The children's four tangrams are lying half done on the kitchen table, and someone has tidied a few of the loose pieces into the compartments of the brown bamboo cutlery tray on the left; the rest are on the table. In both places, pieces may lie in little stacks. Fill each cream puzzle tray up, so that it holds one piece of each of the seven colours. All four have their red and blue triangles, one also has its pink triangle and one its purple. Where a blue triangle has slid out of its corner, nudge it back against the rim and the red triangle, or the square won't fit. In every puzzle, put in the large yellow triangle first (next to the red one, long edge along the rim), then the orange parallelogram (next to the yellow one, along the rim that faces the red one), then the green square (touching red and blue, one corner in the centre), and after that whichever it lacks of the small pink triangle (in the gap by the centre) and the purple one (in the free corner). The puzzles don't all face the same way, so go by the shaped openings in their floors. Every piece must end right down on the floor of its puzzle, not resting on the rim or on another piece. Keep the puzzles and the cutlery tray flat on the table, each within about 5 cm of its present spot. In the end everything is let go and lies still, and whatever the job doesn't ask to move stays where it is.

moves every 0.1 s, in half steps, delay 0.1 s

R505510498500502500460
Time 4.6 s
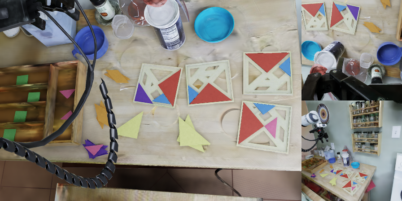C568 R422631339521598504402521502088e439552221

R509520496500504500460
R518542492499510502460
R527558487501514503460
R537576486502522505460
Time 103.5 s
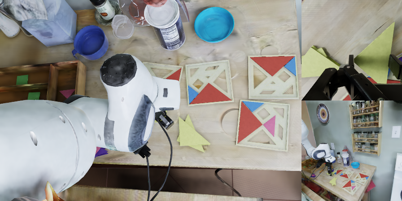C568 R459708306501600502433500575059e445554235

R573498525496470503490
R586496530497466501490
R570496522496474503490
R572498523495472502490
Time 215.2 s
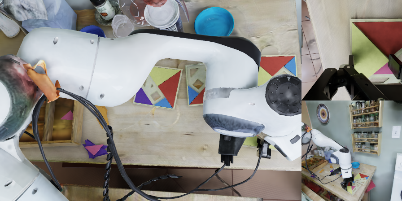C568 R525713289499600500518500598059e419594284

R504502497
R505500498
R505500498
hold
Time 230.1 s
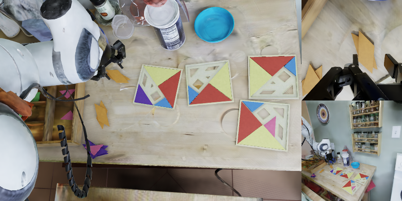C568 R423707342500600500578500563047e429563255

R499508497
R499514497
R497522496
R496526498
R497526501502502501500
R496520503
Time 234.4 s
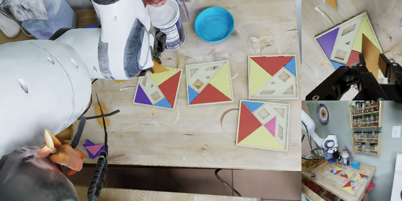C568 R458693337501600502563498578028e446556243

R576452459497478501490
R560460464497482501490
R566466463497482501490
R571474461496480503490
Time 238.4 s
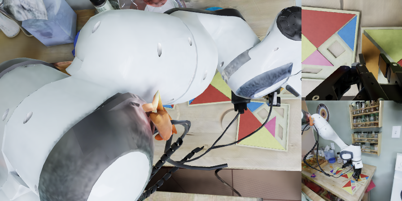C568 R532710318499600500509500600028e459569266

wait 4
R496506498
R494510499
R496510500
R496512498
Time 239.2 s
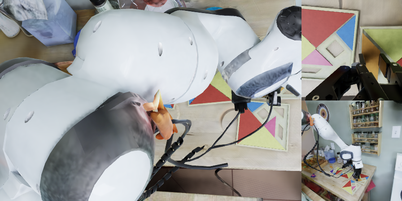C568 R532711318499600500509500600028e459569267

R496512498
R499508497
R499504497
hold
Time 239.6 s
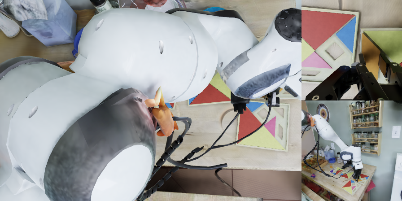C568 R532712318499600500509500600028e459570268

hold
hold
R497500501500498500490
hold
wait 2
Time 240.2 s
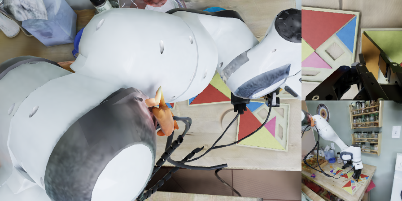C568 R532713318499600500508500600028e459570268

hold
hold
R498502499501500498514
R499502497501500498505
R499502497500500500505
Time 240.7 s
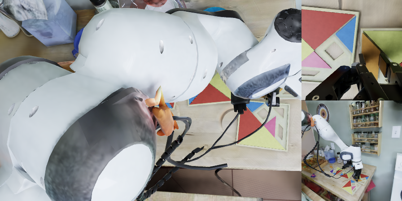C568 R532712318500600500508500600032e459570268

R497502496
R498502499
R497502501
R498502504
R500502504
R501502507
R502502508
R502502508
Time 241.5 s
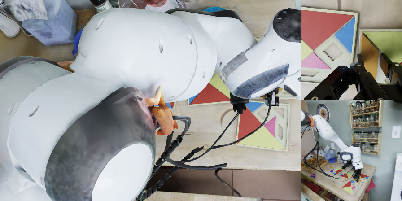C568 R532713319500600500507500600033e459570268

R502502508
R503504506
R503506506
R504506505
R503504504
R502504501
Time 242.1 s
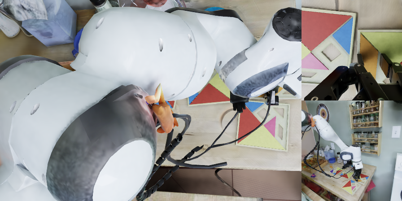C568 R532713320500600500508500600033e459571268

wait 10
R498494499
R498486499
R490478501500500500514
R481470501500502500514
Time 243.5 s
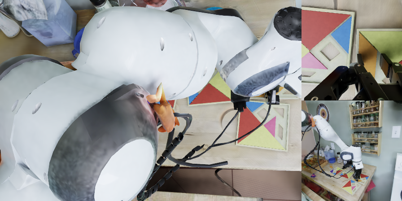C568 R532713320500600500508500600035e459571269

R456466506500504500511
R433464510
R411464509498508499500
R395466505498512499500
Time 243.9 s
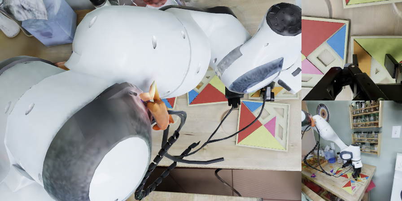C568 R528712323500600500508500600048e457570268

R405468499500512500500
R406470497500512500500
R407470495501514498500
R404470496502516496500
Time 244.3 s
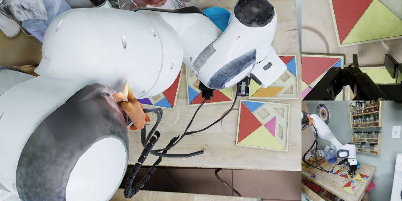C568 R514711326498600499513502599048e452568266

R398472500504516497500
R395472500504518497500
R396474499504518497500
R428474495504514497500
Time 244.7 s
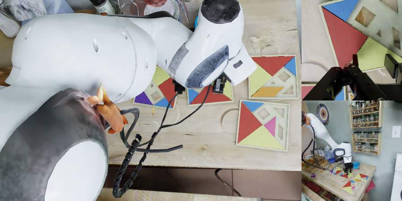C568 R500710329499600498520502598048e447565263

R428476495505514498500
R425476496505516498500
R412476498504518497500
R429476496504514497500
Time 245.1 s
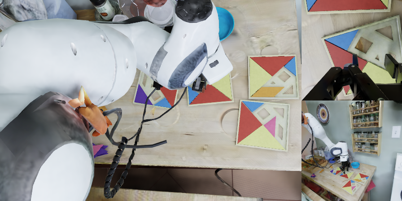C568 R489710330499600498527502596048e444564260

R424478498504514497500
R422480497504516500500
R411482500504518500500
R431482497504514500500
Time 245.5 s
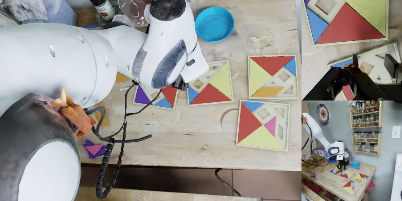C568 R477709333499600498533502594048e441563258

R428484498505514498500
R423484499505516498500
R408486503504518500500
R426484499504512500500
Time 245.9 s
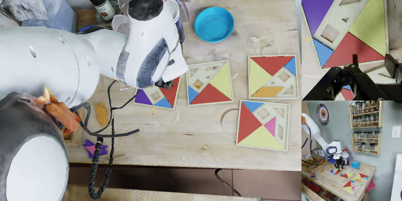C568 R467709334500600498540502592048e438562257

R423486499504512500500
R421486503504514500500
R413486505504516500500
R402488509504516500500
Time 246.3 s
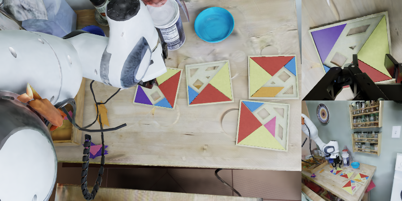C568 R455710336499600498545502589048e435562257

R400488512505516498500
R415488514505514498500
R419490515504514497500
R425492517504514497500
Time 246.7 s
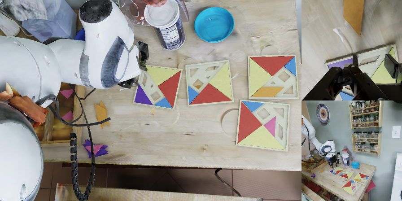C568 R441710337499600499551502586048e431563256

R442492514504510497500
R449494511504510497500
R454494509503508499500
R457492509503508499500
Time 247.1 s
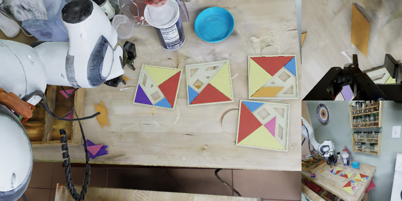C568 R432710339499600499554501584048e428564256

R467492507503506499500
R469492506503506499500
R472492505503506499500
R473490504502506501500
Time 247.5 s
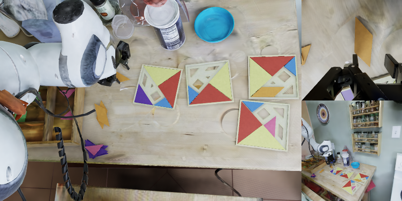C568 R428711340500600500555500584048e426564256

R471490503502506501500
R476490503502506501500
R477490501500506500500
R474490502500506500500
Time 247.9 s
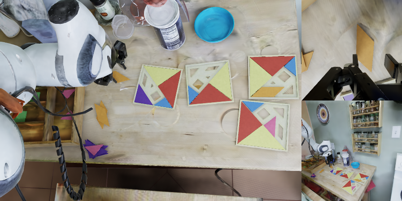C568 R425711341500600500556500583048e425565256

R478490499
R480490499
R486490497
R488488496
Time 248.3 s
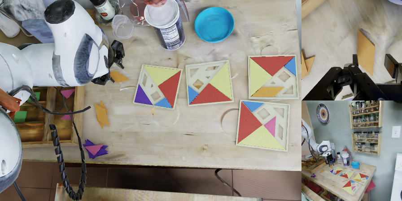C568 R423711342500600500556500583048e424565257

R489488494
R489488494
R491488495
R496488495
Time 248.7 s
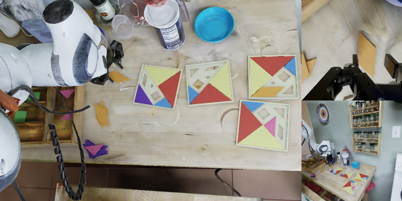C568 R422711342500600500557500582048e423565257

R500488496
R503490495
R505492496
R503496495
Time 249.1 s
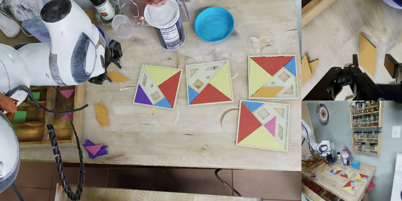C568 R422710342500600500558500581048e423565256

R503500495
R503502495
R503502495
R502502496
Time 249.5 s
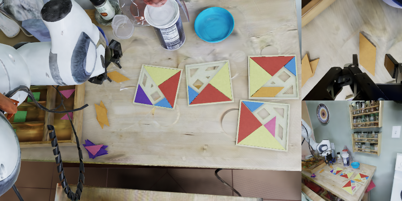C568 R422709341499600500558501581048e424564256

hold
hold
hold
hold
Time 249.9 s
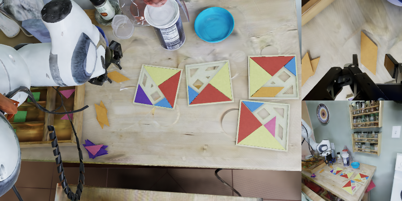C568 R422709341500600499558501582048e424564255

R501508503
R502514501
R502516501
R501520503
R499524506
R499528506
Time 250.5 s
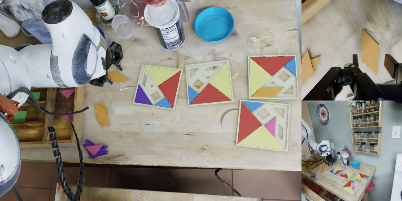C568 R422710340500600499558501582048e424564256

R498530508
R498532508
R499526511
R499522511
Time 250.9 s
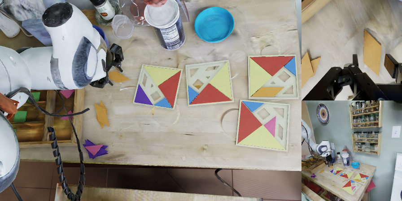C568 R422712339501600499558500582048e423565256

R501518512
R498516512
R498516512
R499514511
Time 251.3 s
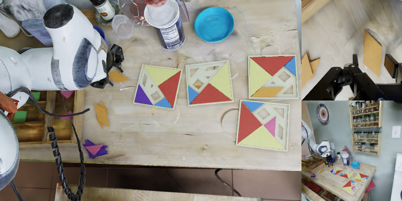C568 R422713340500600499558500581048e423566257

R501510510
R500506509
R498502508
R497498505
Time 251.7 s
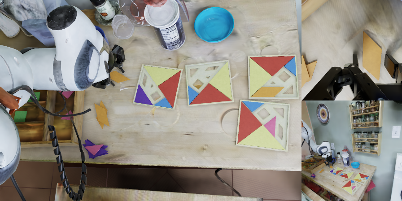C568 R422715340500600500558500582048e422567258

hold
hold
hold
hold
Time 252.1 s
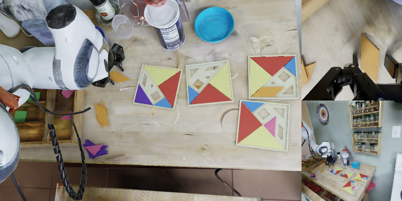C568 R422715341500600500558500582048e422567259

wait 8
R500500496500500500474
R500500496500498500474
R500500496500500500477
R500500496500500500486
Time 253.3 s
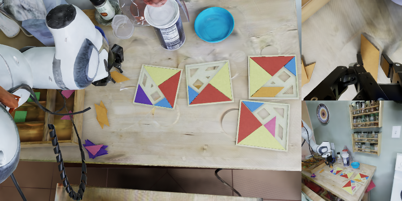C568 R422714341500600500558500582032e422567258

R501502494500500500493
R501502494500498500493
R501494494500498500493
R501486494
R509476491
R517468489500496500490
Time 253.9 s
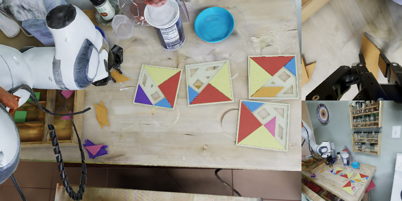C568 R422714341500600500557500582028e422566258

R539466482500488500490
R560468473500482500490
R578472465500474500490
R588476459500468500490
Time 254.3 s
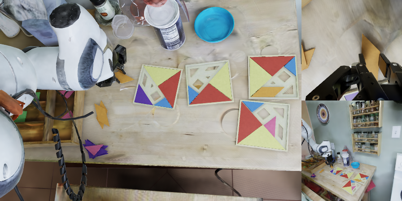C568 R427712339500600500553500585028e426564256

R580480466502470501490
R579480468504466502490
R581480468504462502490
R572482475504466500490
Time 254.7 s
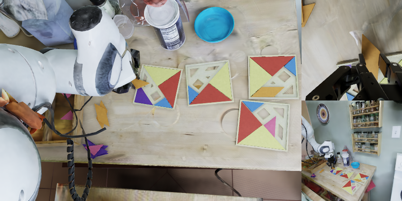C568 R439710332500600497539502592028e432561253

R577482476506462501490
R582482474507458499490
R567484481507466499490
R570484479507462499490
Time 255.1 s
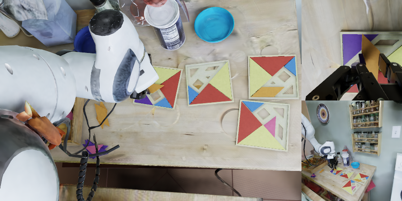C568 R450710327499600497521503598028e438559250

R576484477507456499490
R560484485507466499490
R568484484507464499490
R573484483507458499490
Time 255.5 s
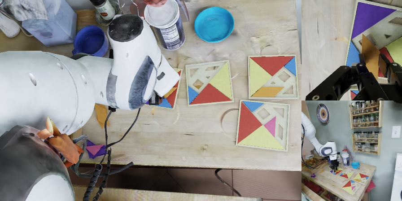C568 R460709322499600497502503600028e442558248

R585484478507450499490
R594484473507448499490
R594484473507448499490
R592484472507446499490
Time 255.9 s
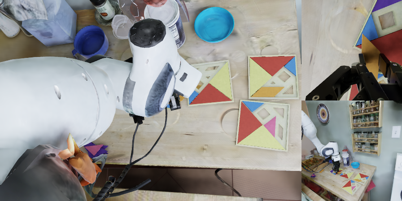C568 R471708318499600497478503598028e447557246

R591486474507446499490
R591488474507446499490
R593490475506446497490
R594490473506446497490
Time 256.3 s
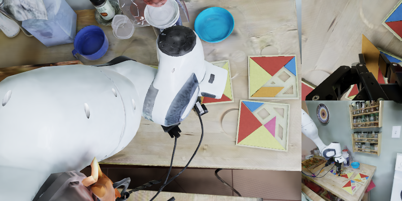C568 R483708312498600497453502588028e451556243

R597492473506446497490
R599492472506446497490
R604492472506446497490
R606494473506448497490
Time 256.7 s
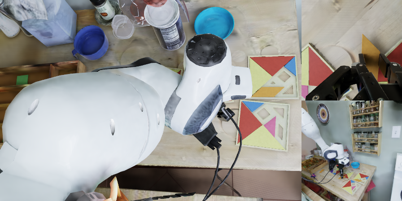C568 R496708306498600497430501572028e454556242

R582494487506462497490
R585496489505464496490
R593498489504462493490
R587498490502468492490
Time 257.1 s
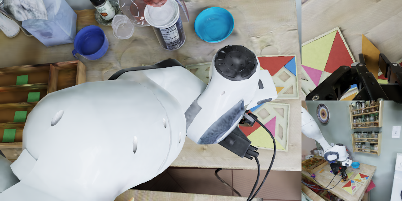C568 R506707301497600499416498554028e456556242

R596500486502468492490
R603500483501466494490
R595498488501470494490
R596500486501472494490
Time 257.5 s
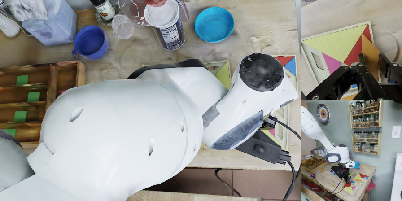C568 R516707296498600500408498539028e458557244

R591500488500472496490
R576500493499478497490
R572502493499482497490
R564502498499484497490
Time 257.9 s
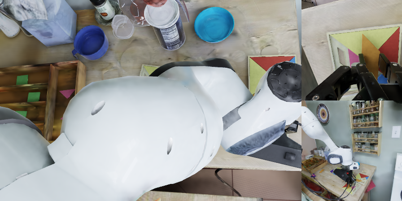C568 R526708292499600500404499527028e460558246

R560502498499486497490
R549502502497490496490
R546504504500492496490
R540504506500494496490
